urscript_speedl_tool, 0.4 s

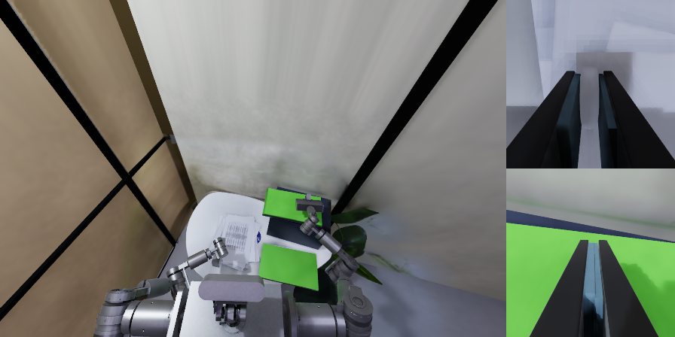R 378 1047 696, 14 57 81, 99 -8 -12, 0. L -184 1332 415, -7 100 1, 15 0 99, 8. Camera 1362, 2 74 67, 100 -3 0

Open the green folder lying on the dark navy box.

speedl(in_tool([0.005, -0.287, -0.029, 0.17, 0.05, -0.35]), a=5) # right
rq_move(255) # right
speedl(in_tool([0.000, 0.000, 0.000, 0.00, 0.00, 0.00]), a=5) # left
rq_move(255) # left
